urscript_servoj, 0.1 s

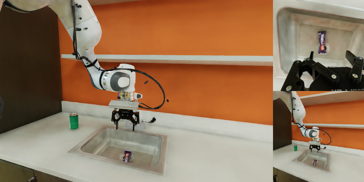R joints 3 22 -18 -124 11 144 -33, 548 -144 211, 0 1 -100, -14 99 1, 87. Camera -90 -372 538, 95 26 -16, 27 -96 3
servoj([0.0531, 0.3776, -0.3102, -2.1580, 0.1983, 2.5204, -0.5809])
rq_move(2)

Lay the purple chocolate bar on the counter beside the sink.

servoj([-0.0032, 0.6226, -0.2343, -2.0351, 0.2824, 2.6474, -0.6392])
rq_move(0)
